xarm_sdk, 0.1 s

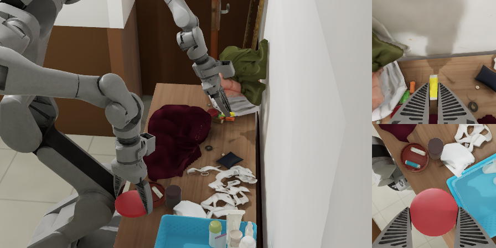R 426 -406 153, 0 1 -100, 91 -42 0, 108. L 636 198 95, 43 0 -90, 1 -100 0, 18. Camera 787 -1484 1261, -15 79 -59, 98 18 0
right.set_servo_cartesian([426.5, -406.1, 153.0, -179.9, -0.5, 65.1])
right.set_gripper_position(767)
left.set_servo_cartesian([636.2, 198.4, 94.8, -180.0, -25.8, 0.4])
left.set_gripper_position(129)

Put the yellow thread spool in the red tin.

right.set_servo_cartesian([426.3, -405.9, 152.9, -179.9, -0.5, 65.1])
right.set_gripper_position(593)
left.set_servo_cartesian([634.4, 197.3, 95.8, -180.3, -25.4, 0.7])
left.set_gripper_position(80)
